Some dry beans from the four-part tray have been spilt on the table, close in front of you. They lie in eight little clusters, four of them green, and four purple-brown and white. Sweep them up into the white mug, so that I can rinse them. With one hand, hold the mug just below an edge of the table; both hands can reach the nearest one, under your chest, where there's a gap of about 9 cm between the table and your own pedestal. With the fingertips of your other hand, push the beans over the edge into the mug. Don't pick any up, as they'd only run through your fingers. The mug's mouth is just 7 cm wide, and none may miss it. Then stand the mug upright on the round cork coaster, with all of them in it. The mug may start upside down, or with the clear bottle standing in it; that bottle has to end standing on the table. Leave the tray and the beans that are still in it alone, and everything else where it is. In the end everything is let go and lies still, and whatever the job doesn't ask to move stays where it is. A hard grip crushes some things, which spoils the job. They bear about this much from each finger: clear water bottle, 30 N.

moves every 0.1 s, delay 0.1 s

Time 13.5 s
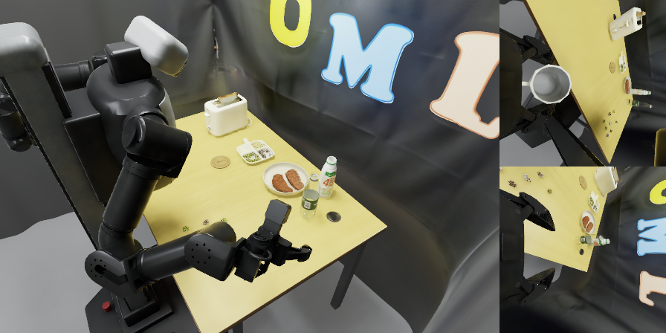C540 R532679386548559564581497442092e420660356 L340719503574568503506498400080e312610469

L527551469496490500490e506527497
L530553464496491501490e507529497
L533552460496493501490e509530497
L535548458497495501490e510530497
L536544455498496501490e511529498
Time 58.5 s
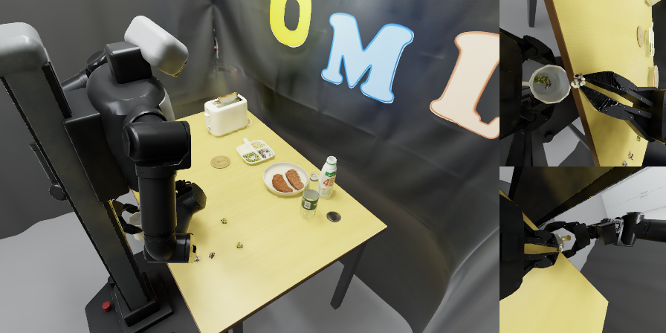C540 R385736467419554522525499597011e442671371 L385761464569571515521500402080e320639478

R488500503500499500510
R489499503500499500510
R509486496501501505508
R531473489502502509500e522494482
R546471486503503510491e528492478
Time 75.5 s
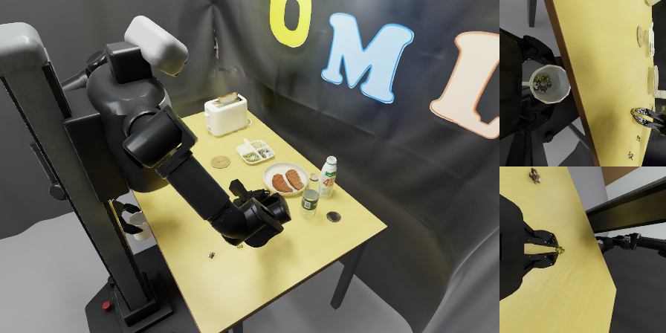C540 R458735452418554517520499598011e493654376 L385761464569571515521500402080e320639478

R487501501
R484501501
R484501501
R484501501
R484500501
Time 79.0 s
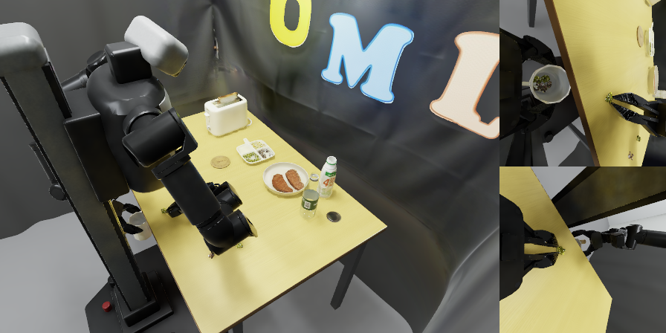C540 R412736461418555518521500598011e482662375 L385761464569571515521500402080e320639478

R484500503
R484500502
R484500502
R487500502
R487499502
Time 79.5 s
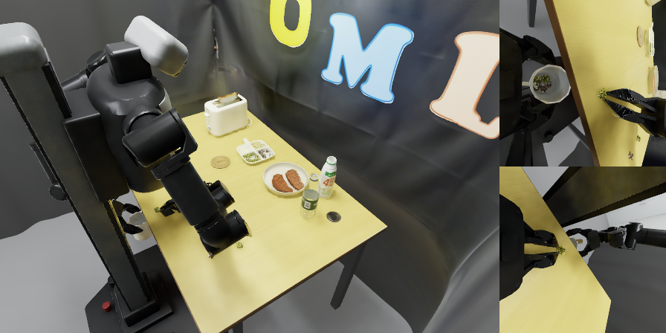C540 R405736462418554517521500598011e479664376 L385761464569571515521500402080e320639478

R486500503
R484499503
R484500503
R484500503
R483499502
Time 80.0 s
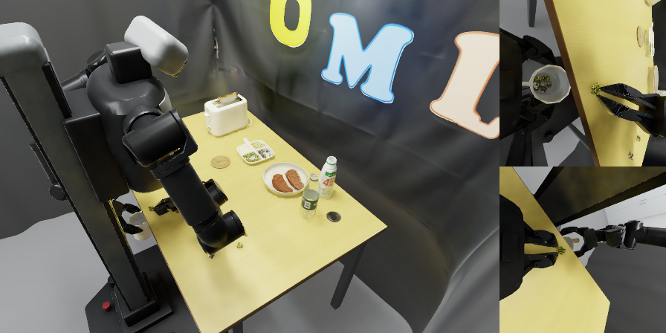C540 R398736464418555518521500598011e477666377 L385761464569571515521500402080e320639478

R483499502
R487500502
R488500502500501500500
R487501503
R483499502
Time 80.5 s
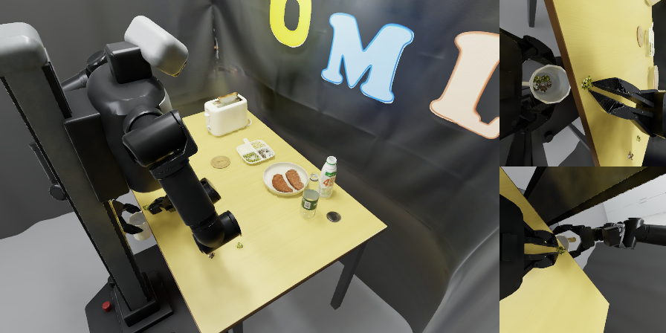C540 R392736465418555518522500598011e474667379 L385761464569571515521500402080e320639478

R483499503
R484499503
R484499503
R484500502
R488500502
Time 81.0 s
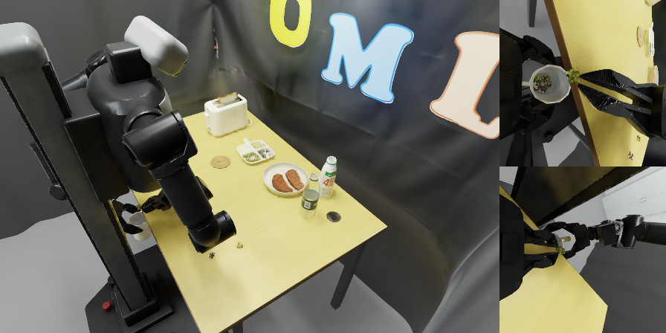C540 R384736467418555518522500598011e470669380 L385761464569571515521500402080e320639478

R490500501500500500510
R491502501500500500510
R510487495501502505508
R532474489502503509500
R548472486502504510491
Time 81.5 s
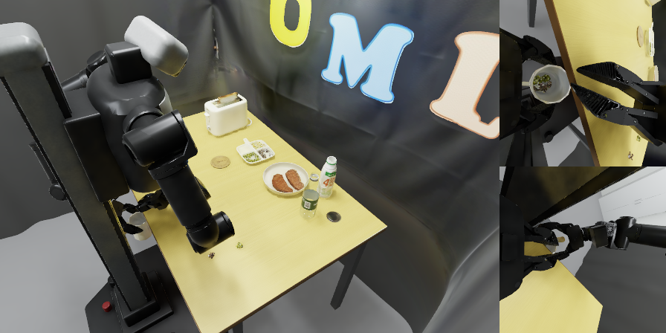C540 R386730465414548520523500597020e471668377 L385761464569571515521500402080e320639478

R547470488503504510490
R546471488503504509492
R546470488503504509500
R546470487503503510500
R546471487503503510500
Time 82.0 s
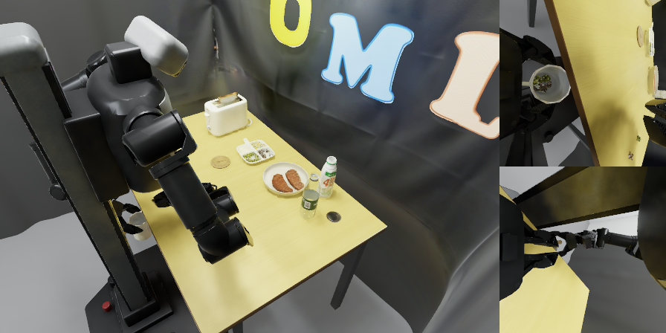C540 R408712458408528527528499596011e481659366 L385761464569571515521500402080e320639478

R529486493501503504500
R511499498
hold
hold
hold
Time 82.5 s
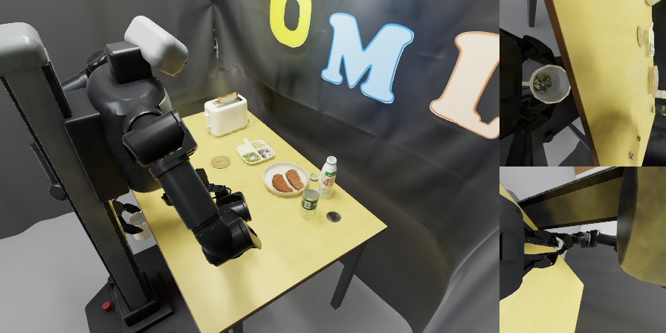C540 R415709456408524530530500595011e483654360 L385761464569571515521500402080e320639478

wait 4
R506505497499503500500e499498495
R520518488497511500500e495491482
R541534471494521499500e492481465
R559546447490528497500e490468453
R572547424488531494500e491457450
R578539406487530490500e494449454
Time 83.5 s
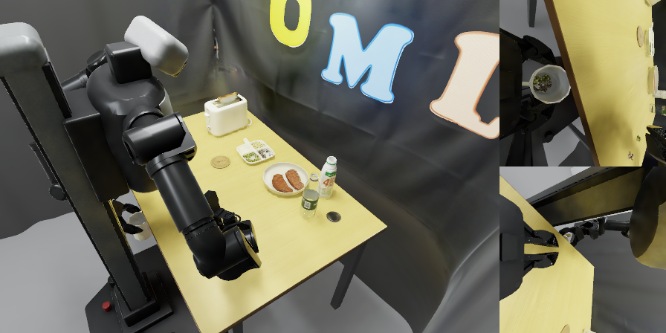C540 R439724439427532560564505576011e481643347 L385761464569571515521500402080e320639478

R578524399487526488500e499446463
R570508405489520487500e503449474
R555498425492513489500e505460485
R533495453495507493500e504475493
R513498481498503498500e502490497
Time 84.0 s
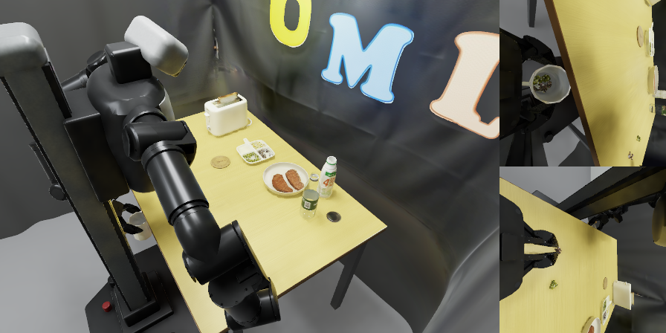C540 R471728399457554572586499551011e481623333 L385761464569571515521500402080e320639478

R501499496
hold
hold
hold
R498504504
R496509507
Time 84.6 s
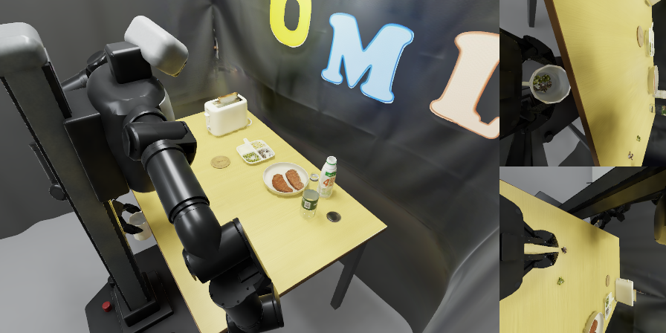C540 R471728399458554573586500550011e481622333 L385761464569571515521500402080e320639478

R495512508
R496512508
R497512508
R497512508
R497512508
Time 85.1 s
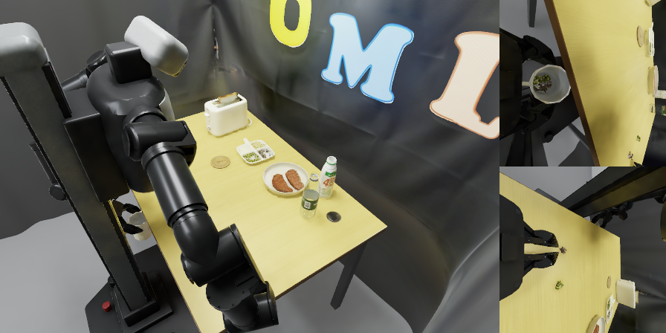C540 R469734403457554573586500551011e480627334 L385761464569571515521500402080e320639478

R496507510500499499500
R495502512500498499500
R494499514500498500500
R494499513500498500500
R493499513500497500500
